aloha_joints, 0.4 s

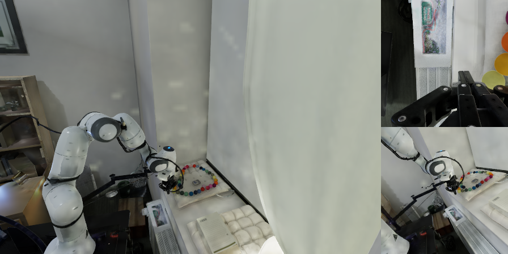R joints 34 22 -3 -129 12 151 99, 460 291 71, -3 10 -99, 98 18 -1, 2. Camera 392 -695 896, 21 92 -34, 98 -22 0
[0.587, 0.380, -0.046, -2.253, 0.218, 2.643, 1.730, 0.02]

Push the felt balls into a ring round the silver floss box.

[0.579, 0.441, -0.050, -2.164, 0.211, 2.616, 1.715, 0.02]
